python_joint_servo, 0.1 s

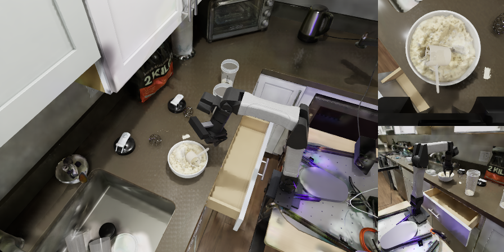R joints 5 102 105 -78 -15 -48, 349 42 97, 22 28 -93, 81 -58 1, 34. Camera 199 600 928, 26 -56 -79, -90 -43 0
arm.servo_j([0.080, 1.788, 1.832, -1.367, -0.268, -0.839])
arm.gripper.move(0.034)

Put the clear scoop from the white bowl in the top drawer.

arm.servo_j([0.093, 1.785, 1.864, -1.359, -0.335, -0.842])
arm.gripper.move(0.035)
